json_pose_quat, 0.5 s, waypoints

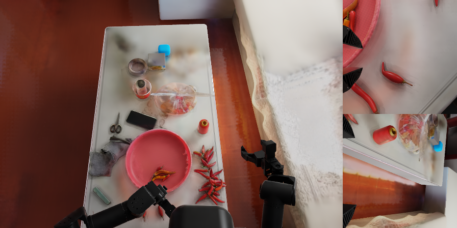R 480 -328 213, 79 23 -57, 27 -96 -1, 94. L 260 125 91, 8 -2 -100, -65 76 -7, 31. Camera 68 58 1440, 43 -1 -90, -3 -100 -1
{"right": {"position": [0.480, -0.328, 0.213], "rotation": [0.068, -0.877, -0.116, -0.461], "gripper": 0.094}, "left": {"position": [0.260, 0.125, 0.091], "rotation": [0.036, -0.345, 0.938, -0.023], "gripper": 0.031}}

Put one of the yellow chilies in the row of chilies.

{"left": {"position": [0.349, 0.126, 0.089], "rotation": [0.000, -0.601, 0.799, -0.018], "gripper": 0.032}}
